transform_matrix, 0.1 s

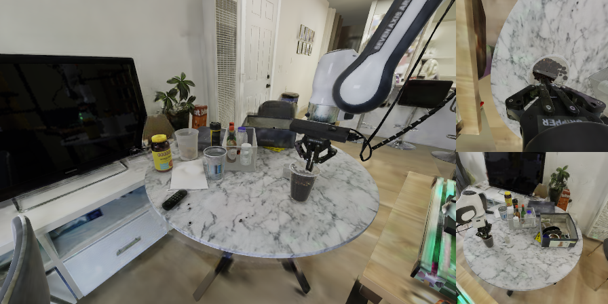R 370 94 125, -1 0 -100, 98 17 -1, 8. Camera 158 645 442, 68 -58 -45, -65 -76 0
matrix: -0.173 0.985 -0.006 0.370 0.985 0.173 0.004 0.094 0.005 -0.005 -1.000 0.125; gripper: 0.008

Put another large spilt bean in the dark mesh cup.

matrix: -0.164 0.986 -0.002 0.375 0.986 0.164 -0.003 0.093 -0.003 -0.003 -1.000 0.125; gripper: 0.023
